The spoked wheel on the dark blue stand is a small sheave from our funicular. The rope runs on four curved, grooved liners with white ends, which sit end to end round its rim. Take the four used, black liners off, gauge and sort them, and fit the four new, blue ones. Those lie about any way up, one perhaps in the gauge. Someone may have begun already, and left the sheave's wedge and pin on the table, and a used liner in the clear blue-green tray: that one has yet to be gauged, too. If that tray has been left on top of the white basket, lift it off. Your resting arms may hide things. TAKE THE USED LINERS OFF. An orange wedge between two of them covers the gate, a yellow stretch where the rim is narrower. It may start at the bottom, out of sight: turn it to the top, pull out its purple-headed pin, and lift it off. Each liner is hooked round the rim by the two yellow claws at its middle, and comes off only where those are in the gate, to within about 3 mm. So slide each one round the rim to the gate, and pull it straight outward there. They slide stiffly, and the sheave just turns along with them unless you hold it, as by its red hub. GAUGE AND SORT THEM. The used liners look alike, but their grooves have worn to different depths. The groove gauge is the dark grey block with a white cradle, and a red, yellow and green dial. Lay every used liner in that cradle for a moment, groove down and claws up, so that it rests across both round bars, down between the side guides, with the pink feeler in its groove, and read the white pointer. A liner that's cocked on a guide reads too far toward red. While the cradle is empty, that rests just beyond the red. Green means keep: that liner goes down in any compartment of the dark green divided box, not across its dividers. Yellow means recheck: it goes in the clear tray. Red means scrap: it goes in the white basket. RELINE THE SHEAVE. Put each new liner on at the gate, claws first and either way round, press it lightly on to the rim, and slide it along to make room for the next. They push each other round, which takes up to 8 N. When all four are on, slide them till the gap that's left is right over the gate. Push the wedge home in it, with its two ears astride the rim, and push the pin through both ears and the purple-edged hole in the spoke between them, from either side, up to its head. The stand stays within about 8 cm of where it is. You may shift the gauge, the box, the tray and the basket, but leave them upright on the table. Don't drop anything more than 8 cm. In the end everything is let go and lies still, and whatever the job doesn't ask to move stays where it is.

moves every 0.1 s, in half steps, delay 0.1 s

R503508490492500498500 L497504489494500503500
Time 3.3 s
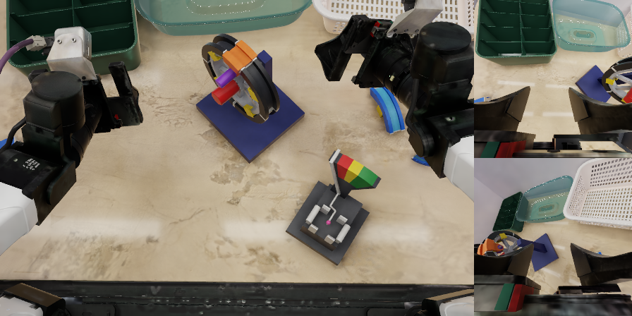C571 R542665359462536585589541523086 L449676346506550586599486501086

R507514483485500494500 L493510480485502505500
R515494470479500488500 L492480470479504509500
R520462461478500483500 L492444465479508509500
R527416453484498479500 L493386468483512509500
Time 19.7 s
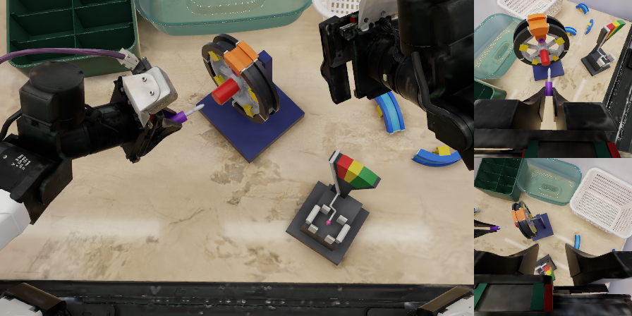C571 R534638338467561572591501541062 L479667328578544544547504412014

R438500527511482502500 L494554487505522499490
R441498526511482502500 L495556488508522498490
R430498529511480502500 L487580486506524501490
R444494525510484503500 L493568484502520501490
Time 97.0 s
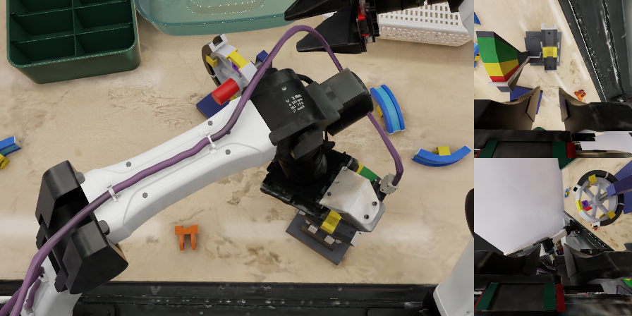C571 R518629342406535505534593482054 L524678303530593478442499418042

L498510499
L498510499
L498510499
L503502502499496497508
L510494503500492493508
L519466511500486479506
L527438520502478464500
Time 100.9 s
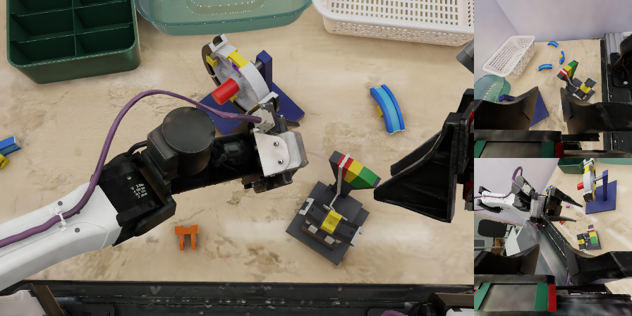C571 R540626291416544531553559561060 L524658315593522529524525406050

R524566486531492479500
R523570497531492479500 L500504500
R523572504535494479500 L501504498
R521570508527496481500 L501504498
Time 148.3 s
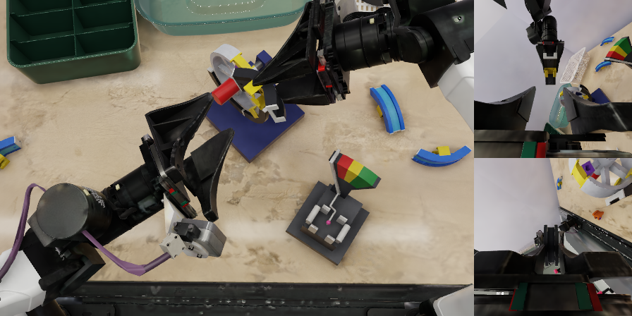C571 R508634325410544505542587472030 L497635315586479547538588470062

R499492490490494510490
R498492492490494510490
R498494492491496508490
R497498494492496507490
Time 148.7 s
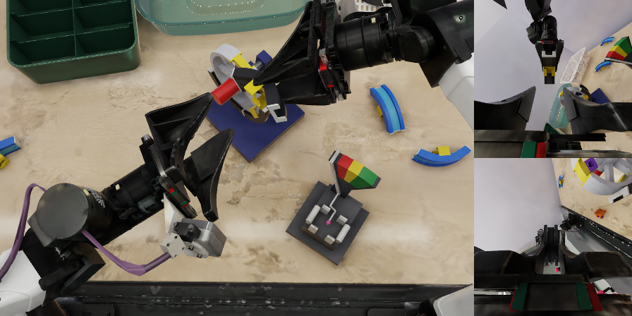C571 R508633324409542503540587471030 L497635315586479547538588470062

R498502496494498503490
hold
R499504502
R499506502
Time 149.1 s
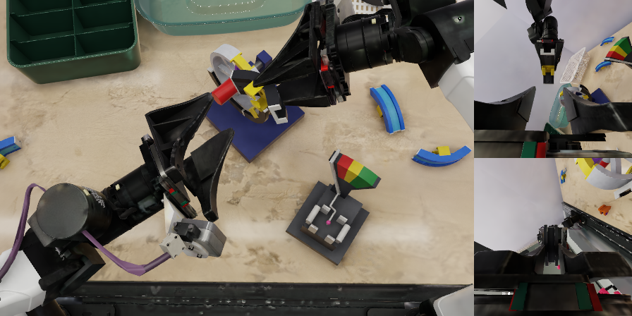C571 R508632323408540500538587469030 L497635315586479547538588470062

R501506503
R501506503
R501504503
R501504503
R499504502
R501504503
R501504503 L502496501501504498500
R499502502 L503488502503508495500
L512486519504508493500
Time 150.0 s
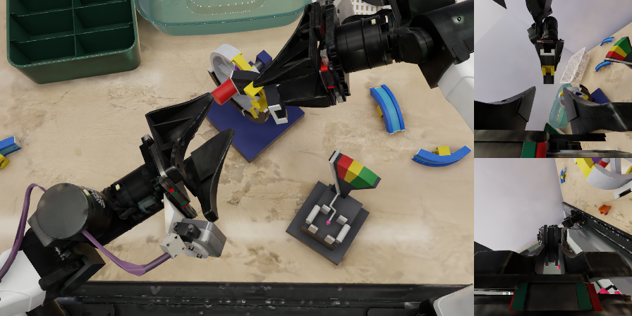C571 R508632323408540500538587469030 L497635315586479547537588470062

L517482535505506491500
L522478543505504491500
L523474536505502491500
L517472526505502491500
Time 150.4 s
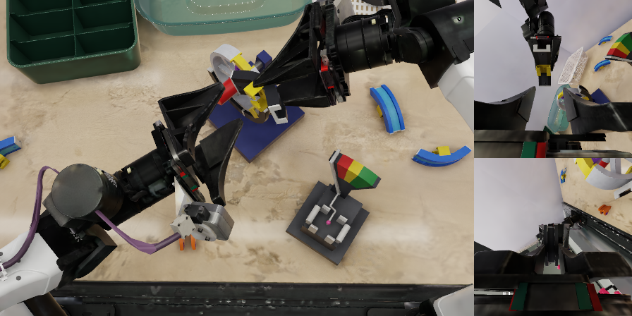C571 R508632323408540500538587469030 L500637319587481545535588468062

L514466520506502490500
L510472519505500491500
L508478518502500492500
L507480516502500492500
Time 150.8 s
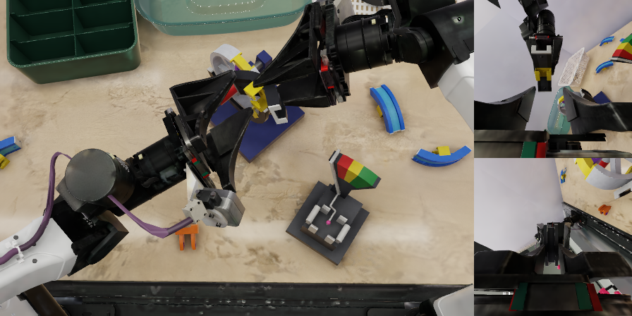C571 R508632323408540500538587469030 L504637323588481544535588468062

L506480517502498492500
L504480514504498493500
L502480513504498493500
L501478510504498493500
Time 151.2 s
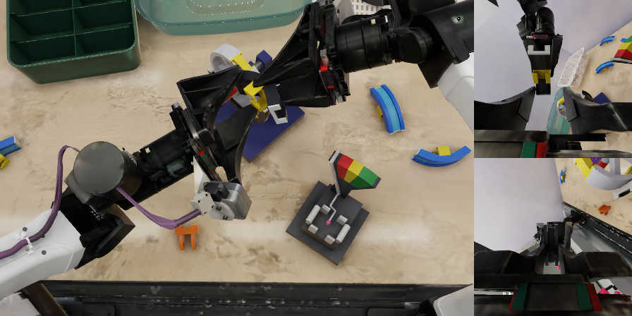C571 R508633323408540500538587469030 L506637325588482544535588467062

L499478509504500493500
L498478508504500493500
L495480504504500493500
L495480504504498493500
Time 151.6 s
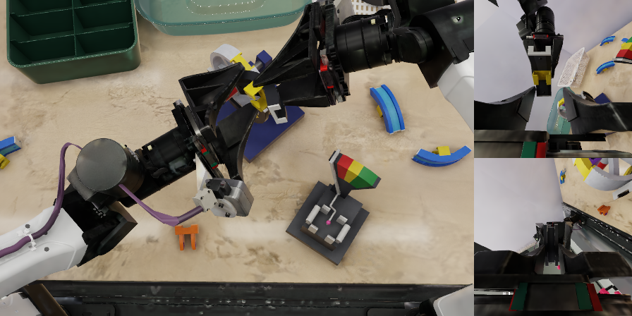C571 R508633323408540501538587469030 L506637326588482544535588467062

L495480504504498493500
L495480504504498493500
L496482502504500493500
L498488503
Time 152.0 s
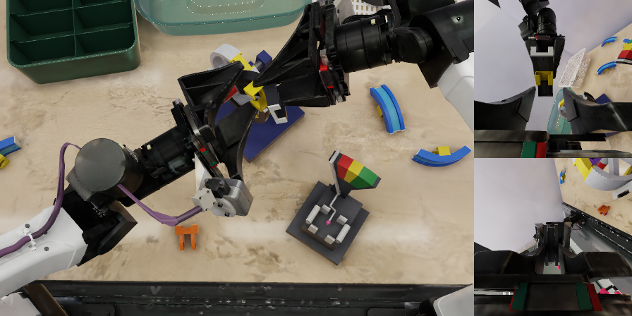C571 R508633323408540501538587469030 L506636326587480544536588468062

L499494502
hold
hold
hold
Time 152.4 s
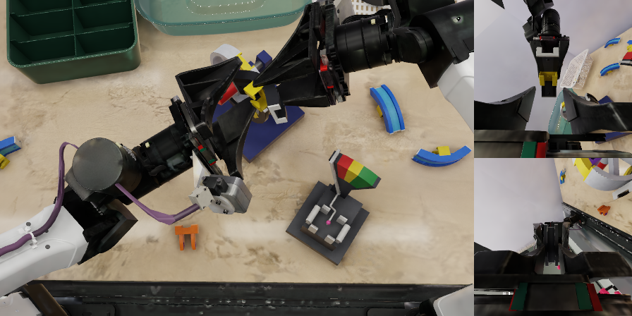C571 R508633323408540501538587469030 L506635326587478544538587469062

hold
L500502500499500502460
L500502500499500502460
L500502500499500502464
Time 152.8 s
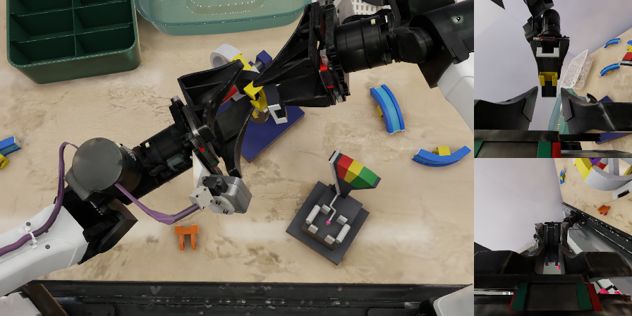C571 R508633324408540501538587469030 L506635326587478544538587469041

L500500500500500500487
L500500500500500500487
L500500500500500500487
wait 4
R502500501500500500525
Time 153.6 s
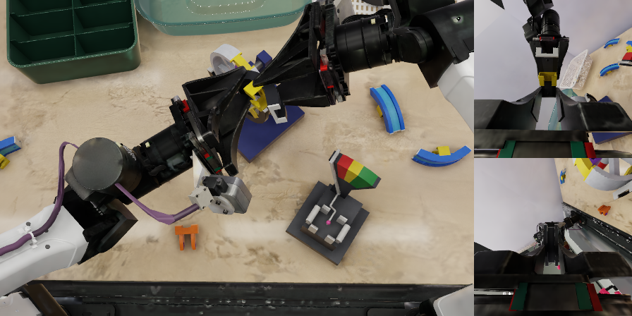C571 R508633324408540501538587469030 L506635326587478544538587469030

R500500500500500500525
R500500500500500500522
hold
hold
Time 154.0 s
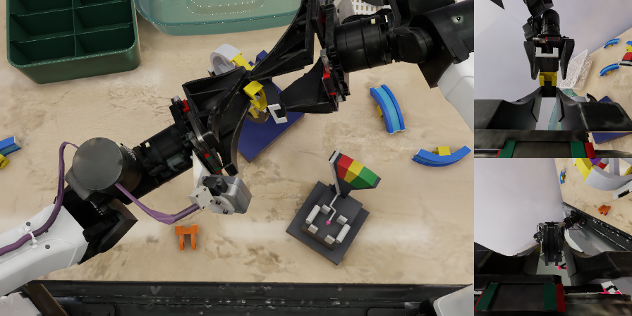C571 R508633324408540501538587469054 L506635326587478544538587469030

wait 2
R502502497500498500500
R503504490498496499500
R519502488497494498500 L499506502496498502490
R533500482495490497500 L498512503495496504490
R552490502497494501500 L505536499486496513490
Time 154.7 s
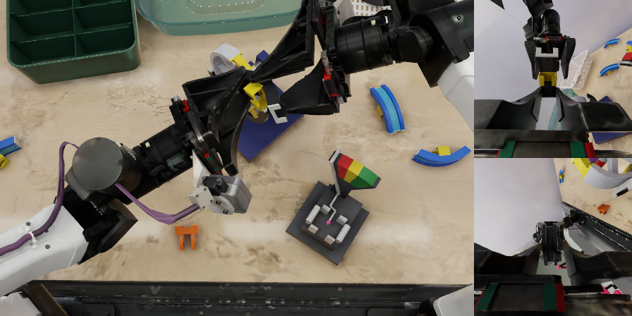C571 R509633323409541500539586468054 L506635326587478544538587469030

R563480515499496502500 L511560493475494523490
R553478519500498504500 L520570470468496532490
R539478513500498507500 L528570447463500536490
R518486497498496508500 L520550454471500530490
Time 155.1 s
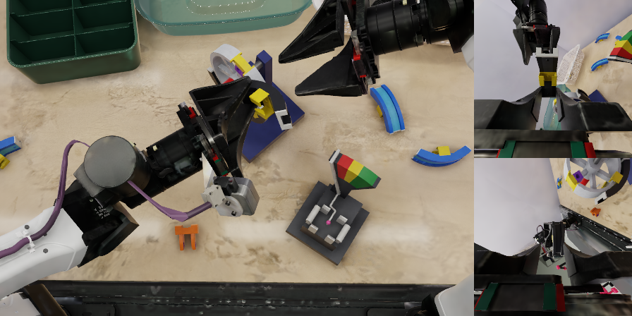C571 R518631329410543503540586469054 L508641324588491546530587461030

R507488488498494508500 L519550451470500531490
R499488486498494508500 L522558446467500534490
R498488487498494508500 L521554452471500530490
R498490487498494508500 L523552440469504533490
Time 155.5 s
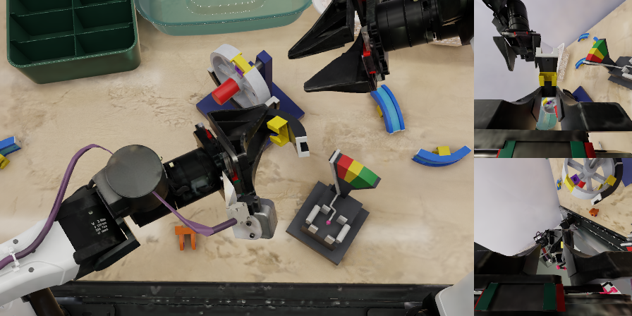C571 R520631330410543504540586469054 L513645316590508543517584449030

R497490489498494508500 L519554439469502538490
R497490489499494506500 L524554431466504543490
R497494494500496504500 L531560423464508546490
R499496497 L523578432463506552490
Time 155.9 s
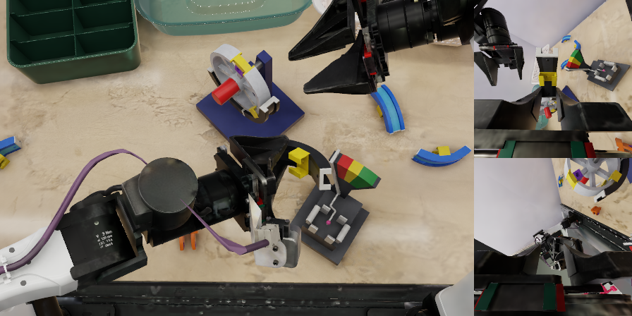C571 R519630328409541501539587469054 L519647306590524536503579438030

L516588436461506556490
L510588439464506558490
L505580440464508558490
L499576446466508559490
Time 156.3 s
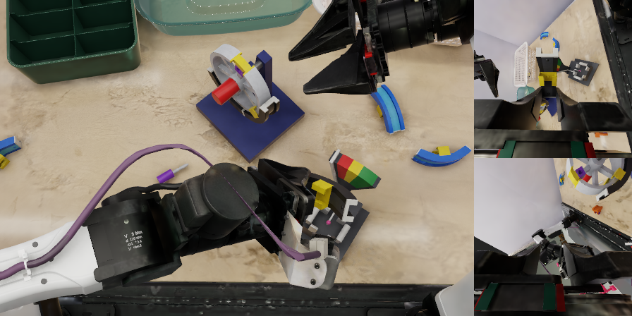C571 R519629328408540501538587469054 L525654297584549526484566427030

L494576450468510560490
L487576455469510561490
L483576458469512561490
L475572463468514563490
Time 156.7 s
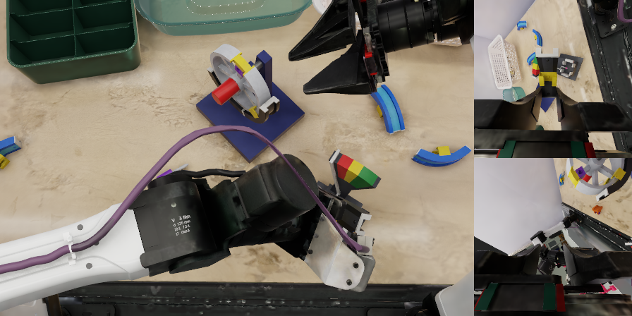C571 R519629328408540501538587469054 L527659294572567518470553420030

L472570465468514563490
L464566470469514565490
L459566472471516566490
L452564479473516567490
